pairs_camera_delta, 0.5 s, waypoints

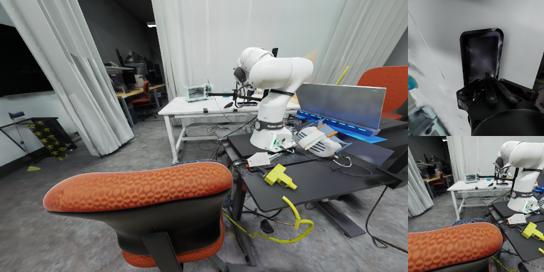R 512 -394 1341, 5 63 78, -4 78 -63, 0. Camera 364, -5 -88 -48

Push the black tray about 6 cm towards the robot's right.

position x=+3 y=+24 z=-12 rotation rx=+0.8 ry=+0.0 rz=-0.9
